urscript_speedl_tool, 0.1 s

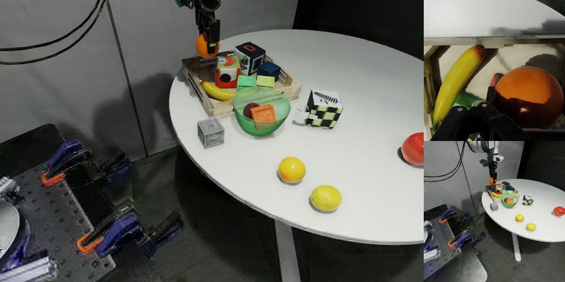R -13 370 766, -1 100 0, -34 -1 94, 72. Camera 511, 0 71 70, 100 -1 0

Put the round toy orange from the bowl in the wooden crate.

speedl(in_tool([0.038, 0.086, 0.010, -0.01, 0.01, 0.29]), a=5)
rq_move(161)
